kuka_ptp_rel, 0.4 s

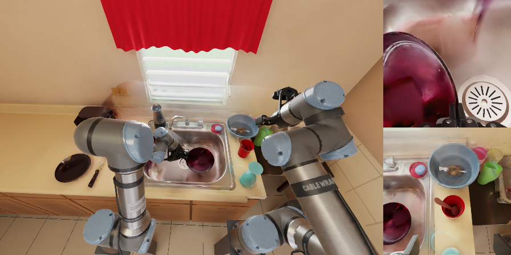R joints -73 -54 -112 -78 82 17, 373 -374 411, 47 -1 -88, -3 -100 0, 88. L joints -96 -115 -126 -25 62 173, 450 5 -30, 0 -46 -89, 0 89 -46, 6. Camera -101 -46 911, 67 2 -74, 4 -100 1

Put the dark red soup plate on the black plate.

R: PTP_REL {A1 -8.80, A2 -4.33, A3 -1.92, A4 6.65, A5 5.92, A6 -16.20}
R: GRIP(82.6)
L: PTP_REL {A1 3.90, A2 4.95, A3 -3.46, A4 -3.55, A5 -0.13, A6 4.41}
L: GRIP(0.2)
